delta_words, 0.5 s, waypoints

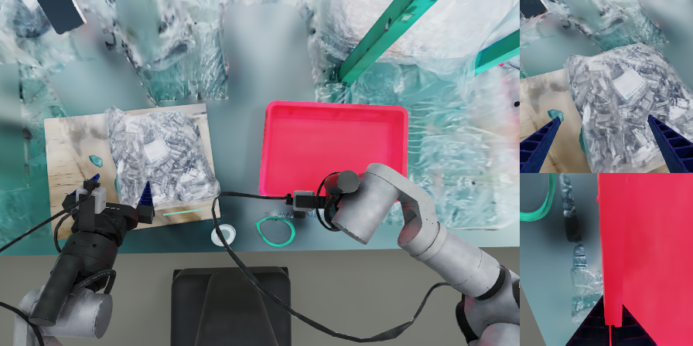R 250 802 -2, 1 100 0, 2 0 100, 4. L -223 738 37, 11 59 80, 99 2 -15, 103. Camera 849, 10 99 8, 100 -10 0

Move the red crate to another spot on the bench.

R left 7 down 13 away 4 ccw 4 tipleft 1 close 4
